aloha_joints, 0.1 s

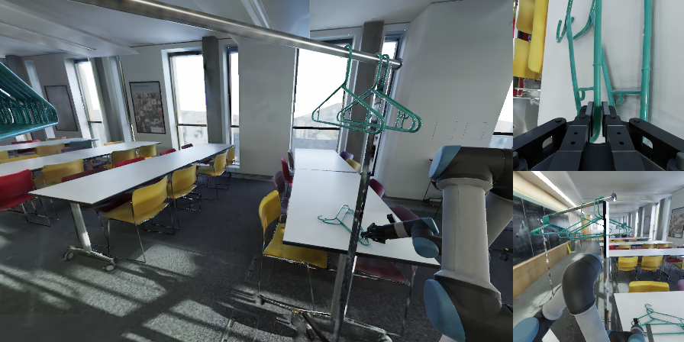R joints -235 -50 121 -172 -33 -3, 578 -239 46, 74 39 -54, -33 -49 -81, 8. Camera 25 695 681, 86 -42 -29, -43 -90 1
[-4.107, -0.866, 2.109, -3.004, -0.584, -0.057, 0.10]

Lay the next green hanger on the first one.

[-4.106, -0.838, 2.107, -3.032, -0.584, -0.055, 0.25]
